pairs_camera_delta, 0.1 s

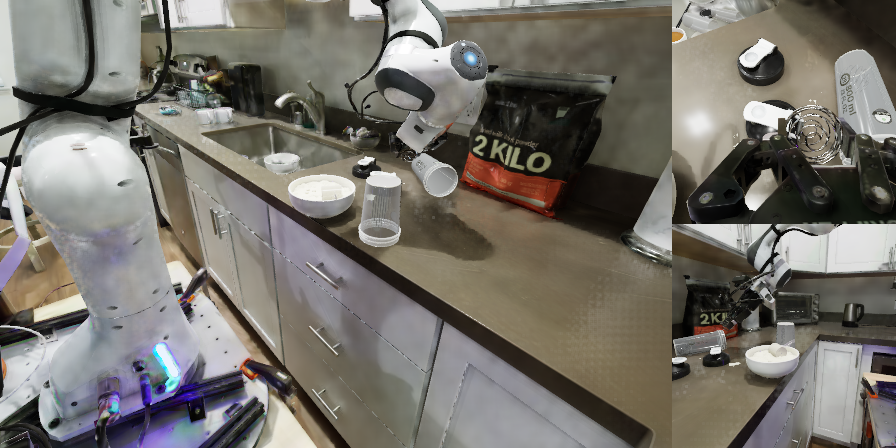R 188 -187 849, -7 21 98, 99 -8 9, 51. Camera 380, 1 -87 -49

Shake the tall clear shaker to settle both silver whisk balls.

position x=+6 y=+7 z=-39 rotation rx=+5.8 ry=-0.2 rz=+1.4 grip=-41
